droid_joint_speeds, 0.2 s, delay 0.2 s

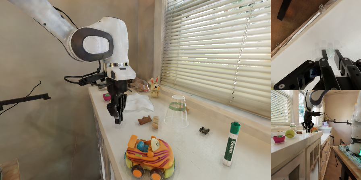R joints -15 -9 5 -142 1 134 49, 453 -84 32, 1 1 -100, 86 51 1, 19. Camera 185 -462 281, 66 70 -28, 73 -69 -1

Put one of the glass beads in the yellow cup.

[0.11, 0.20, 0.19, 0.42, -0.05, -0.22, 0.35, 1.00]
